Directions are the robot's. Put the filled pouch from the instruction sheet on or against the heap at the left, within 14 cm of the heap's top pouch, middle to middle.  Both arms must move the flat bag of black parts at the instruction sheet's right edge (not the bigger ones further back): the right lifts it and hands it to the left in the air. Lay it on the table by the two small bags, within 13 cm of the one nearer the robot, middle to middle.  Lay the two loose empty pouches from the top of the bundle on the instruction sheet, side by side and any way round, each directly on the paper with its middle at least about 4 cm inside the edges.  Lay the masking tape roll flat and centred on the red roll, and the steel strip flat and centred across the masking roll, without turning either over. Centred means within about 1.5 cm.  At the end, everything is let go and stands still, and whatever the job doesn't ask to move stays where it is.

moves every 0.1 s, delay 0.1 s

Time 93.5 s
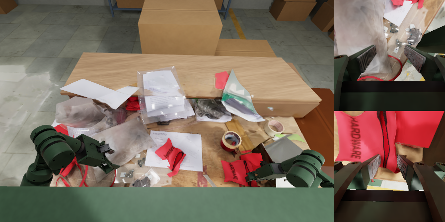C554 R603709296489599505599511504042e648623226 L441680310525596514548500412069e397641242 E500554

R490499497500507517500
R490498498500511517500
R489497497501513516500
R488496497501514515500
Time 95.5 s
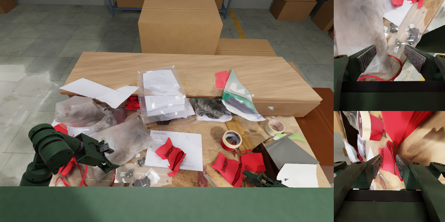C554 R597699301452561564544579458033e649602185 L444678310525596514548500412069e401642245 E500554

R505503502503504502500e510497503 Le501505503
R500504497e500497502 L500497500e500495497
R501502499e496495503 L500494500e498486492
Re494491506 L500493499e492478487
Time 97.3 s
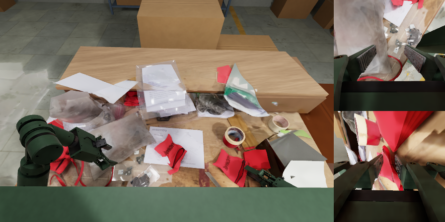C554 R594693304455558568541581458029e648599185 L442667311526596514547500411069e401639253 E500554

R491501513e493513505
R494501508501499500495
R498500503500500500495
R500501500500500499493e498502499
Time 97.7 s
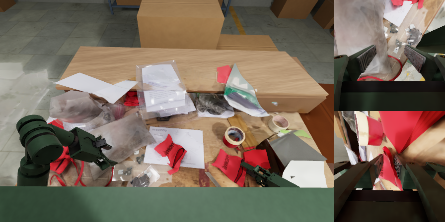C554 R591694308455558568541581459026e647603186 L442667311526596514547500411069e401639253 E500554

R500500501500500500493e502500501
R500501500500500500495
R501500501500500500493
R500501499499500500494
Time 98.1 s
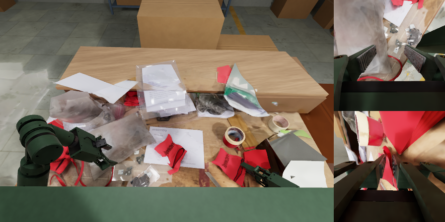C554 R591694308455558568542581459016e646603186 L442667311526596514547500411069e401639253 E500554

R500500500500500500495
R500500500500500500495
R500500500500500500495
R500500500500500501495
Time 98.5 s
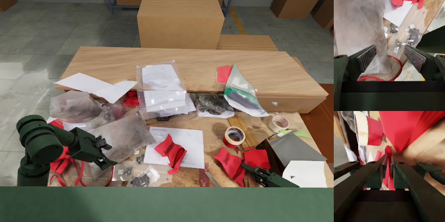C554 R591694308455558568542581459008e646603186 L442667311526596514547500411069e401639253 E500554

R500501500500500500495
R500500500500500499495e497502498
R500500500500500500506
hold
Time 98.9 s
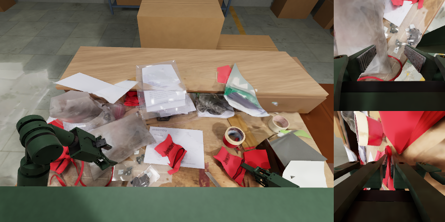C554 R591694308455558568542581458008e646603186 L442667311526596514547500411069e401639253 E500554

hold
hold
R499487497
R497475494
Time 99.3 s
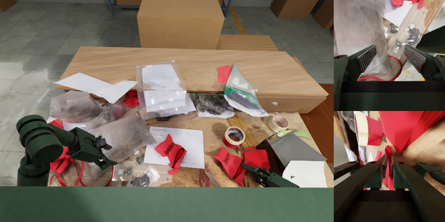C554 R591691308455558568542581459008e646602185 L442667311526596514547500412069e401639253 E500554

R497471493
R497472493
R498485496
R500497499
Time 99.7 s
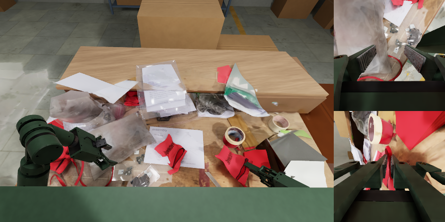C554 R590681305455558568542581459008e642599179 L442667311526596514546500411069e401639253 E500554

hold
hold
R485499501
R471499503
R457498507
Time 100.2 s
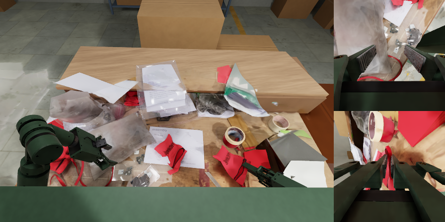C554 R586681305455558567542581459008e635602177 L442667311526596514547500411069e401639253 E500554

R449497509
R450498522502500500500
R454500532503499499500
R463501542504498497500
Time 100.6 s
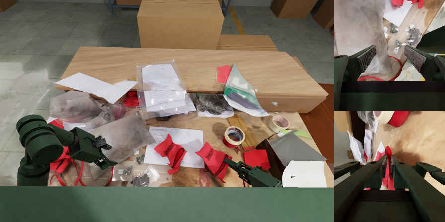C554 R563681314455558568544581461008e610617181 L442667311526596514547500411069e401639253 E500554

R471502549505498497500e463533538
R473502551506498497500e467529542
R474503550505498496500
R477503545504498496500
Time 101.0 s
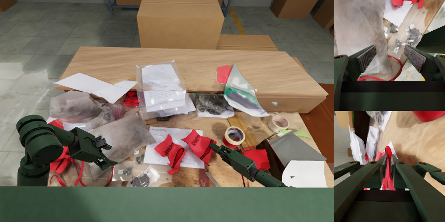C554 R553683332456556570549581467008e597629194 L442667311526596514547500411069e401639253 E500554

R479503542504498497500
R487509526503499498500
R494515513
R498519505
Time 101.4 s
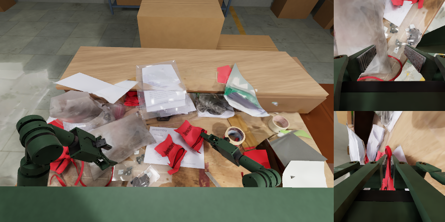C554 R546687346457554572553580472008e591634208 L442667311526596514547500411069e401639253 E500554

R500519501
R500512500500500500518
R500504500500500500518
R500501500500500500514
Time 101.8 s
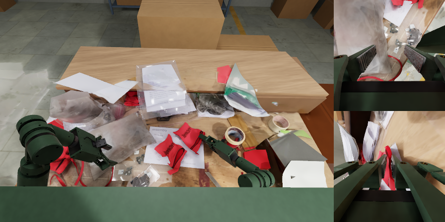C554 R545693347457554572553580472017e592635209 L442667311526596514547500411069e401639253 E500554

hold
hold
hold
R507498490
R513496480
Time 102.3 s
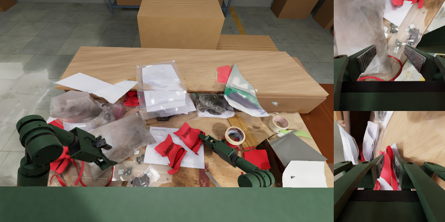C554 R546692346457554572553580472024e592635208 L442667311526596514547500411069e401639253 E500554

R513495475497498498500
R511493475494496496500
R506489479491493495500
R502487481488491493500
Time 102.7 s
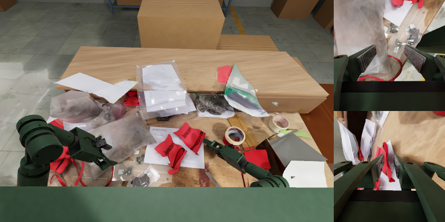C554 R551690336456561566557576469024e597633204 L442667311526596514546500411069e401639253 E500554

R502484484488491492500
R502484484488491493500
R502485484489490492500
R501487484489489491500
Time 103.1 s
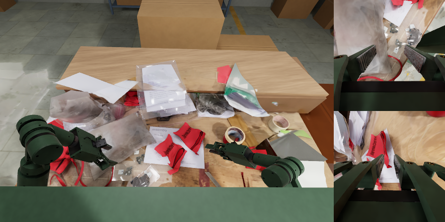C554 R551684327455577545570561464024e602637215 L442667311526596514547500411069e401639253 E500554

R501491483492486490500
R502494483494483489500
R502499483496482489500
R502501484499480489500
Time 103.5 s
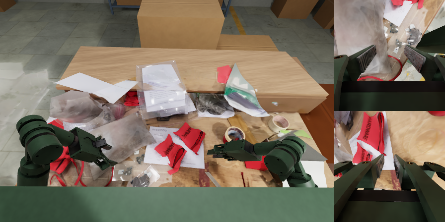C554 R552682318461589525586545475024e605639232 L442667311526596514547500411069e401639253 E500554

R502504482499479488500
R502504482499479488500
R502504482499479489506
R502505481500479488506
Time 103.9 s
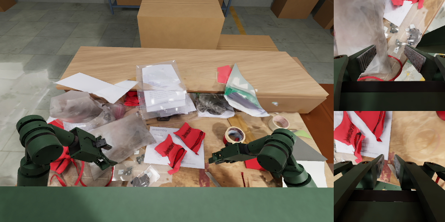C554 R552683309472595511596528505025e608638242 L442667311526596514547500411069e401639253 E500554

R502505481500479488506
R502504482499479488500
R503504481499479488500
R502504482499480489500
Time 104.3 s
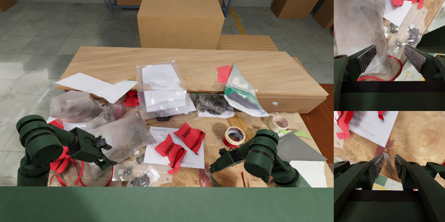C554 R554685300488599503593510536029e608636250 L442667311526596514547500411069e401639253 E500554

R501504486499483491500
R500503489499487493500
R500502494500493496500
Re505498506
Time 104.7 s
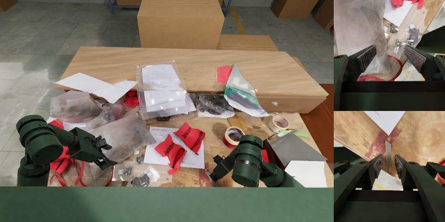C554 R554687294500600500583500556029e606635254 L442667311526596514547500411069e401639253 E500554

Re506498505
hold
hold
hold
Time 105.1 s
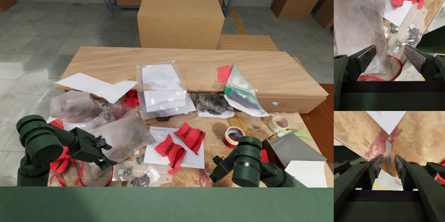C554 R554687294500600500582499557029e607635255 L442667311526596514547500411069e401639253 E500554

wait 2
R500512500
R500525500
R501524499
R501518498e512498502
R501513499e512497506
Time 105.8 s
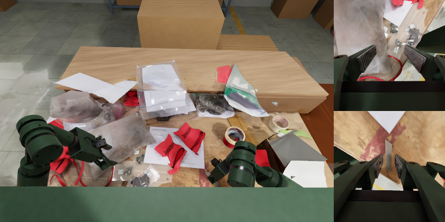C554 R553696294500600500582500557029e610635253 L442667311526596514547500411069e401639253 E500554

R502510501
R501506500499500500495
R501503499499500500495
R500501500500500500495
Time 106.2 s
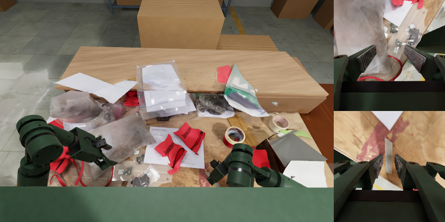C554 R554699294500600500582500557026e613634254 L442667311526596514547500411069e401639253 E500554

R500500500500500500495e504498504
R500500500500500500495e504498504
R500500500500500500495
R500500500500500500495
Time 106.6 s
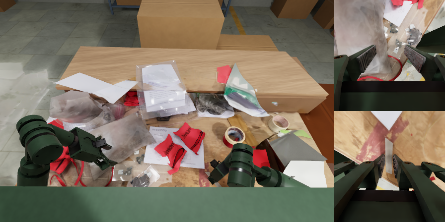C554 R554699294500600500582500557019e613634255 L442667311526596514547500411069e401639253 E500554

R500501500500500500495
R500501500500500500495
R500500500500500500509
hold
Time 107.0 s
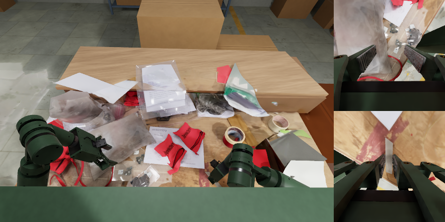C554 R554699294500600500582500557017e613634255 L442667311526596514547500411069e401639253 E500554

hold
R500487501
R501474501
R507468514501504500500
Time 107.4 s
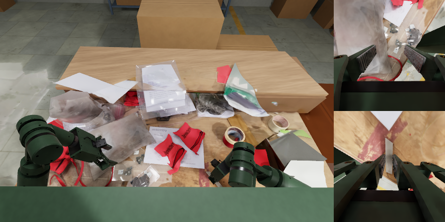C554 R554695294501600499582500557017e613634257 L442667311526596514547500411069e401639253 E500554

R515466525501508500500
R519466532500509501500
R522465537500510501500
R525472541501510500500
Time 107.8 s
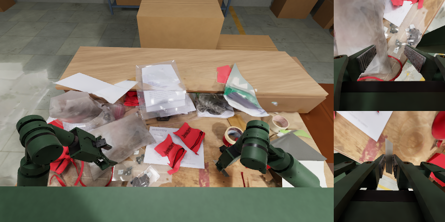C554 R561681305500600499588500547017e612631265 L442667311526596514547500411069e401639253 E500554

R527479545501510500500
R529489546500510500500
R530496546500509500500
R531498547501509500500
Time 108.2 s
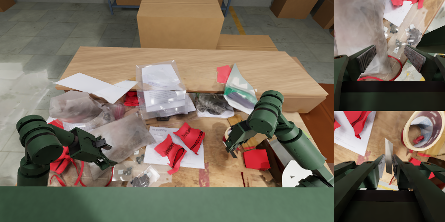C554 R574674324500600499594500534017e615625276 L442667311526596514547500411069e401639253 E500554

R531498547501509500500e518479522
R526499539500507500500e516480520
R522498532500506499500
R511498516500503499500
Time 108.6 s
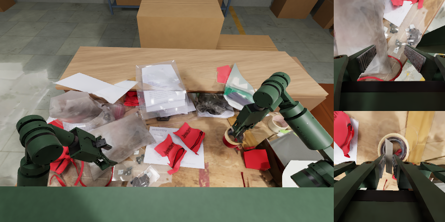C554 R585674341500600500597500523017e620618283 L442667311526596514547500411069e401639253 E500554

R503499504
hold
hold
R499507501
R498515502
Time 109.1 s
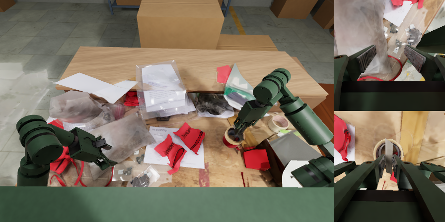C554 R587674344500600500598500521017e621616285 L442667311526596514547500411069e401639253 E500554

R499514501
R499510500
R500506499500500500515e509496500
R500503499500500500515e511494501
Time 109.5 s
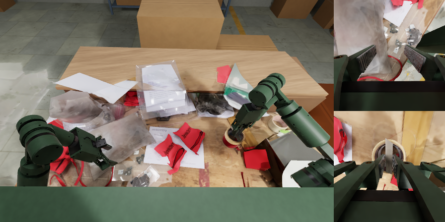C554 R586679344500600500598500521019e621617284 L442667311526596514547500411069e401639253 E500554

R502500501500501500512
hold
hold
hold
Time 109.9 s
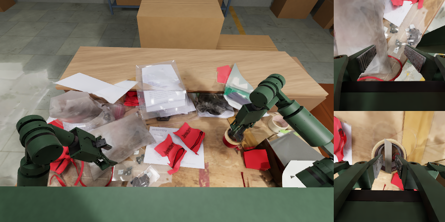C554 R586679344500600500598500521031e623616284 L442667311526596514547500411069e401639253 E500554

hold
R500490499
R500480498
R505475488
R510473478
R514472471500500500508
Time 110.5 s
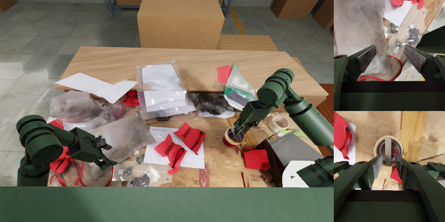C554 R588670340500600500598500521031e625615284 L442667311526596514547500411069e401639253 E500554

R516470467501500500508
R513476473501500500508
R510481478
R505490488
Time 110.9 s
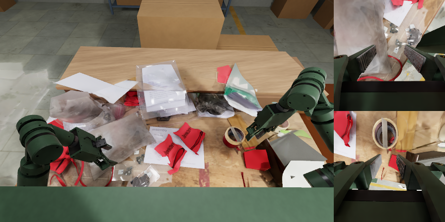C554 R594659327500600500598500521038e630616281 L442667311526596514547500411069e401639253 E500554

R501498498
hold
hold
hold
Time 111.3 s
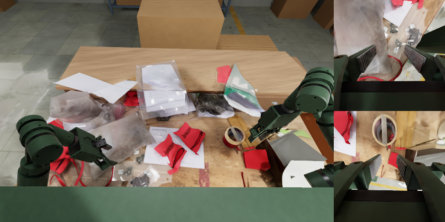C554 R595657326500600500598500521038e630616280 L442667311526596514547500411069e401639253 E500554

hold
hold
hold
hold
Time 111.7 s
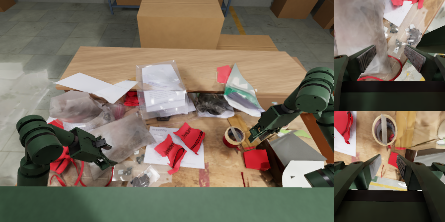C554 R595657326500600500598500521038e630616280 L442667311526596514547500411069e401639253 E500554

hold
hold
hold
hold
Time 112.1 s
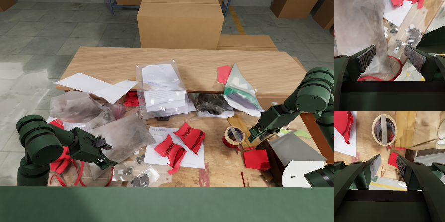C554 R595657326500600500598500521038e630616280 L442667311526596514547500411069e401639253 E500554

hold
hold
hold
hold
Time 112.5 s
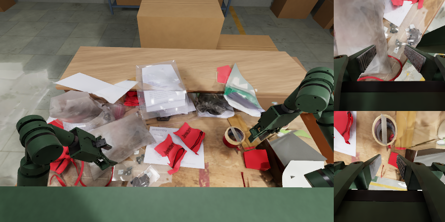C554 R595657326500600500598500521038e630616280 L442667311526596514547500411069e401639253 E500554

done
